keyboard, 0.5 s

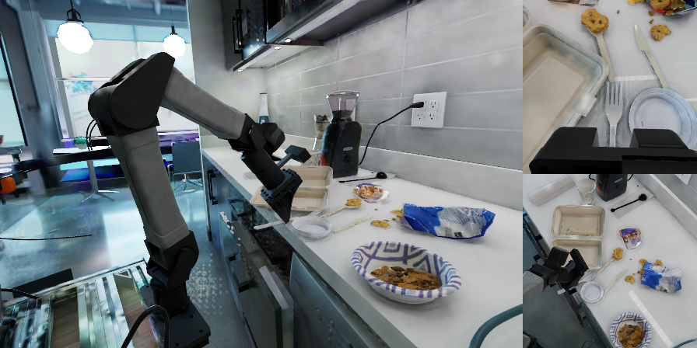R 47 269 623, 58 80 14, 26 -2 -97, 7. Camera 283, -1 23 97, 100 4 0

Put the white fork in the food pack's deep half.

> x7
